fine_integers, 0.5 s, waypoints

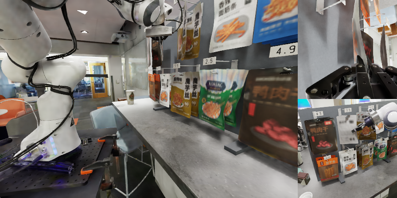R 516 302 508, 29 83 -47, -94 33 0, 7. Camera 316 -531 291, 13 97 -19, 99 -14 -3
51604,30229,50751,-12456,17526,7481,708

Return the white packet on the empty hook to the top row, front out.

51678,30208,50868,-12419,17501,7478,5918
